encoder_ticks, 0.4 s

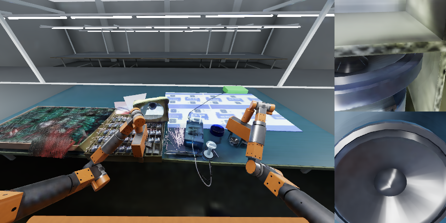R joints 150 -82 -70 -67 -16 125 31, 555 -460 31, 1 0 -100, -85 -53 0, 59. L joints -130 -97 137 -100 -34 130 26, 449 148 43, -4 0 -100, -100 2 4, 88. Torso joints 33. Base. Camera 54 0 612, 83 0 -56, 0 -100 0
3750,1120,1256,1283,1861,3466,2397,59,566,945,3602,915,1658,3528,2349,88,33,0,0,2048

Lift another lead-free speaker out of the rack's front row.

3750,1120,1256,1290,1861,3465,2398,73,529,923,3561,968,1611,3564,2350,88,33,0,0,2048
